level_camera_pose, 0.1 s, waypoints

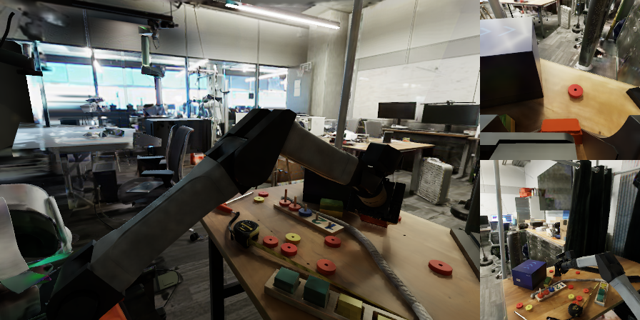R 363 289 586, 56 48 68, 77 1 -64, 60. Camera 316, 0 22 98, 100 -1 0
R591572397556548568577501436060

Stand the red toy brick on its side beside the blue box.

R591572397556547568577501436020
